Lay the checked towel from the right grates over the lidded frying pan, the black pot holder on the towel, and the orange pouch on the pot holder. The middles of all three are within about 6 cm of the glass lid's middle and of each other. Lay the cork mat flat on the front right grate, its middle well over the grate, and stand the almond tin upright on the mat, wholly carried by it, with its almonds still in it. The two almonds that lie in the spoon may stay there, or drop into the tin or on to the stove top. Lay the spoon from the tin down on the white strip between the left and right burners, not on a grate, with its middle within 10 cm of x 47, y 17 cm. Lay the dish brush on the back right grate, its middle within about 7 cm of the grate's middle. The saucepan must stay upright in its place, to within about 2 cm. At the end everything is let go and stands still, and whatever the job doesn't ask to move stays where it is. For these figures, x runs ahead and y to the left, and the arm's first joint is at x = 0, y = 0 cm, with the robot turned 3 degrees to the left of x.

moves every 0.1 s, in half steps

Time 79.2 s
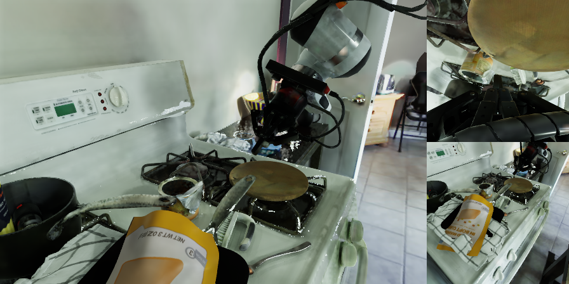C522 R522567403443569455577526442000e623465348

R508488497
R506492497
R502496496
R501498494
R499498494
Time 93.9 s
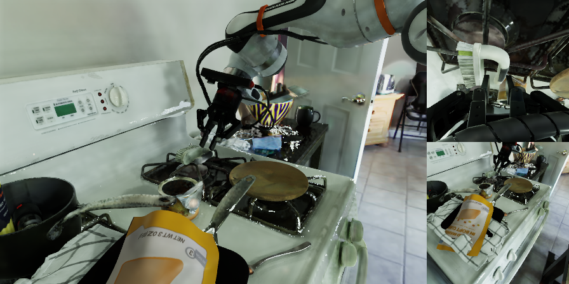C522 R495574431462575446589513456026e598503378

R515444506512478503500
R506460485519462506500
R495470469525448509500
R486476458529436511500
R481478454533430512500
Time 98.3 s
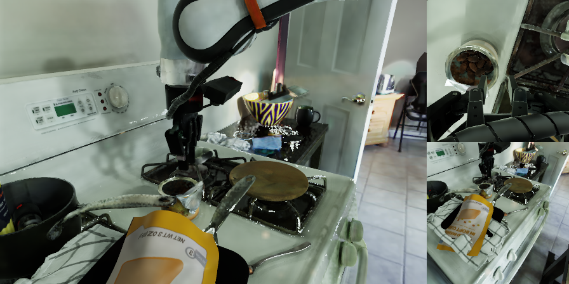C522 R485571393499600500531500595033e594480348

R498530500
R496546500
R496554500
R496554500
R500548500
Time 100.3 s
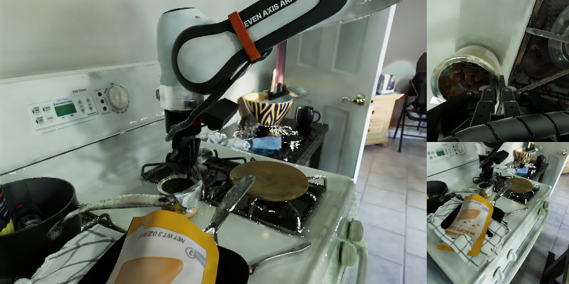C522 R484582394500600500531500595007e592483350

R528418501
R548408501
R564406501
R574418502
R578428500494498497493
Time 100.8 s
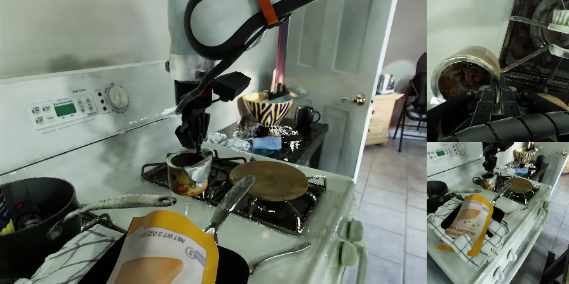C522 R491567396499600503533497595007e598476347

R569446497494498497493
R557460492492498497493
R538476486492496499493
R522486482490496499493
R512490481490496499493
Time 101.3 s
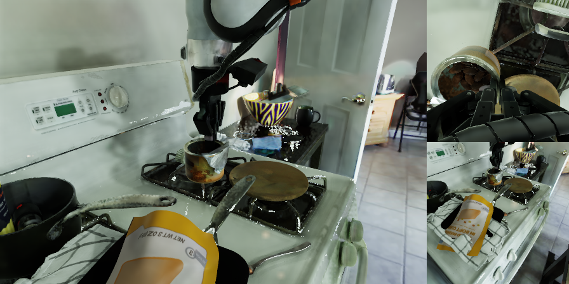C522 R498562398500600504532496595007e604472345

R506492483490498499493
R504490484492498499493
R503490486492498499493
R503488488492498499493
R503490494
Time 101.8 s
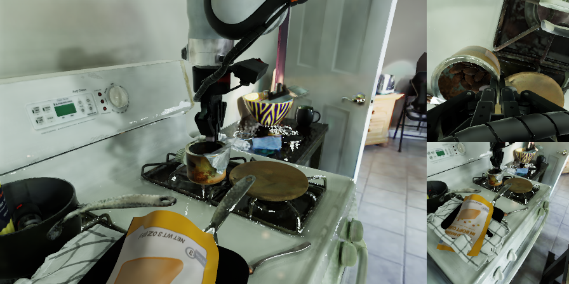C522 R499562396501600501532499595007e605471344

R500492498
R498496502
R496500504
R496502504
R496502502
R496504502
R496504502
R496504502
R496504502
R496504502
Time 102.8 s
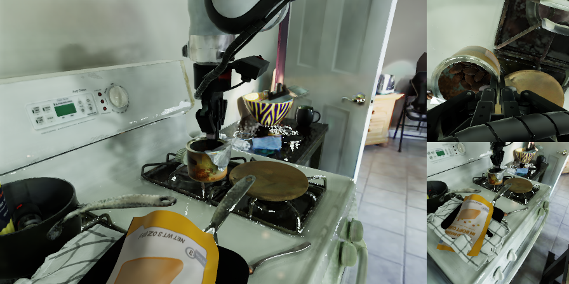C522 R499561396501600500531500595007e605471344

R496504502
hold
hold
hold
hold
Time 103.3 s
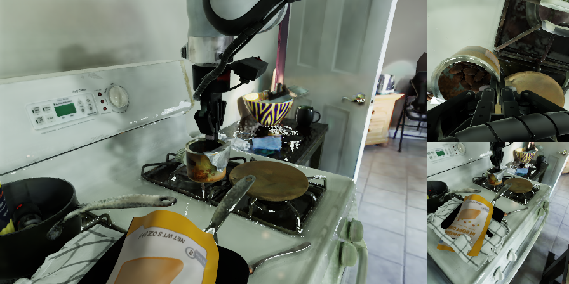C522 R499561396501600499531500595007e605471345

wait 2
R521498506
R543498515
R583498531
R622496543
R648492546
R658490545
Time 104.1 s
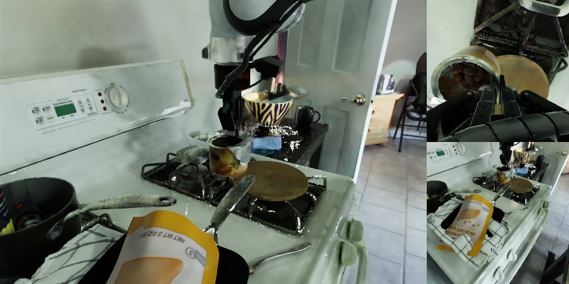C522 R513562405503600498532501595007e610469344

R641492533503500506493
R620498523505498507493
R590518509505498507493
R566538501503498506493
R545550495503498506493
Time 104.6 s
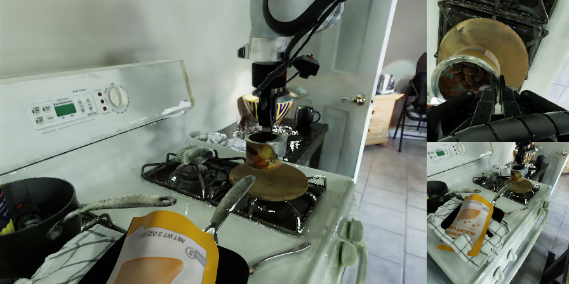C522 R531563411503600498532501595007e620464341

R531556495503500506493
R521546494503500506493
R513532495503500506493
R508518497503500506493
R506508499503500506493
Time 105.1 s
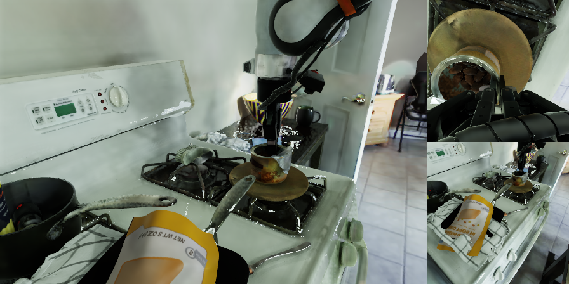C522 R534570410503600498532501595007e620464341

R504506498503500506523
R504504500503498506523
R506504501503498506523
R506504499503500506514
R508504497504500504506
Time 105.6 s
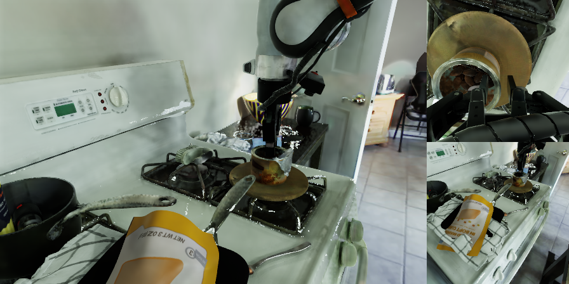C522 R534571411501600499532501595029e621464340

R509500495
R507498495
R504496496
hold
hold
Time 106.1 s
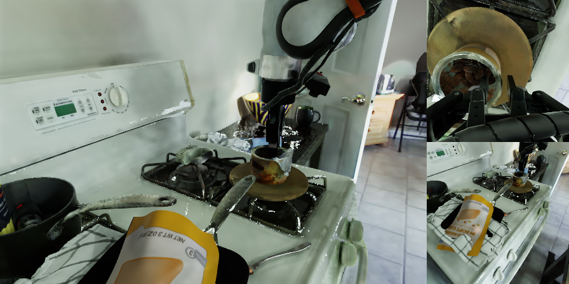C522 R535570410500600500531500595030e622463339

hold
R498502502
R498502502
R498502502
R498502502
R498502502
R498502502
R498482502
R498462502
R498434504
R500408502
R505404513498498500500
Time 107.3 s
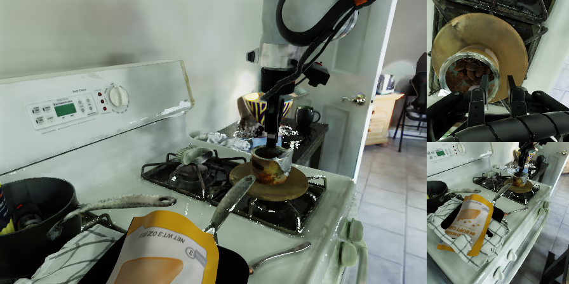C522 R533563411498600501531499595030e623462338

R509408525500498502500
R512426554499498506505
R514442574499496510505
R515446604501494514509
R513444628500494518505
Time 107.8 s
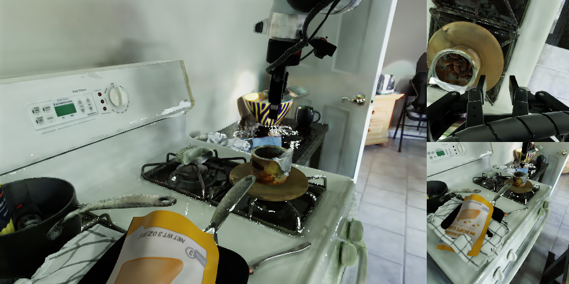C522 R536550423491600504529499596038e626462339

R507442646502492522509
R500444657503492524505
R493452644504492521508
R486460629504492519505
R482472597503494514505
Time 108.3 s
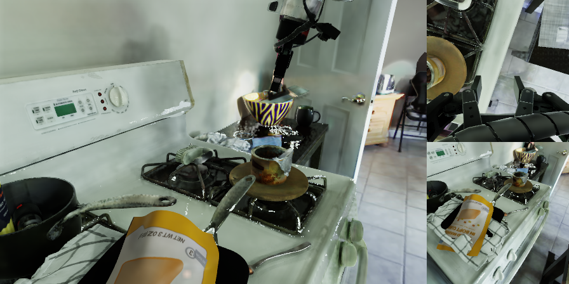C522 R540539448477597507525499597048e624464346

R480482572501494510500
R481490542499496506500
R483496524
R485498510
R489498507
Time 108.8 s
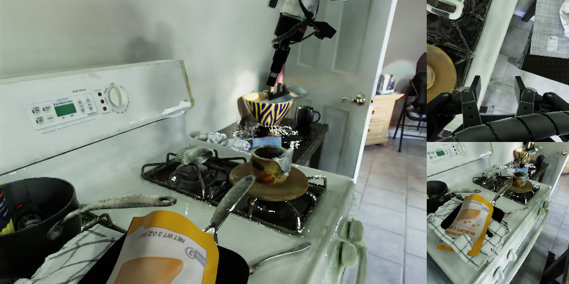C522 R538538455473596508523499597050e622466350

R489498505
R491498505
R494500503
R496502500
hold
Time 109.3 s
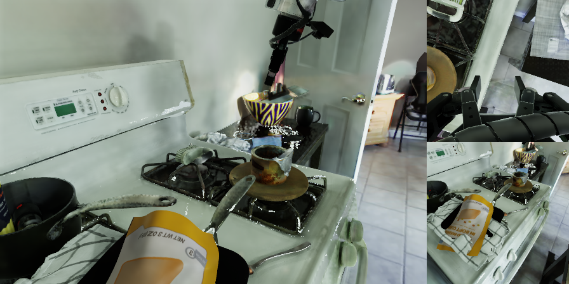C522 R537537456473596507523500597050e621467351

hold
hold
hold
hold
hold
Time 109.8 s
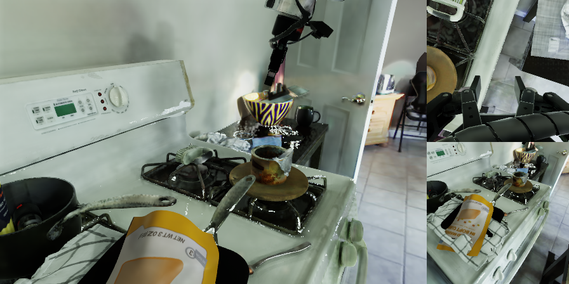C522 R537537456473596506523500597050e621467352

hold
hold
hold
hold
hold
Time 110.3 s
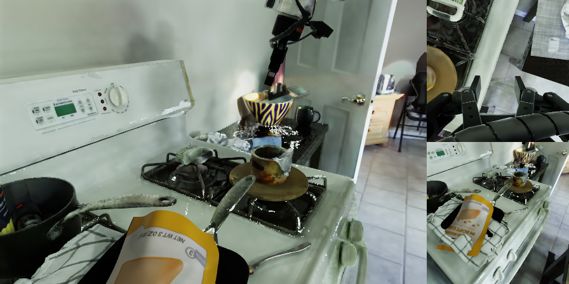C522 R537537456473596506523500597050e621467352

hold
hold
hold
hold
hold
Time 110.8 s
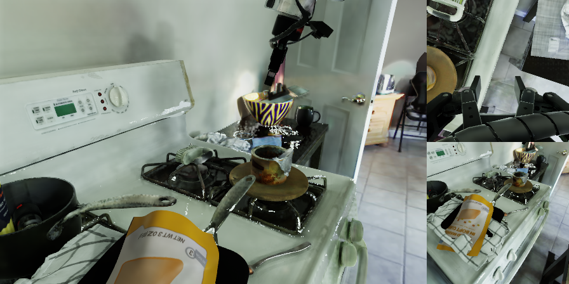C522 R537537456473596506523500597050e621467352

done
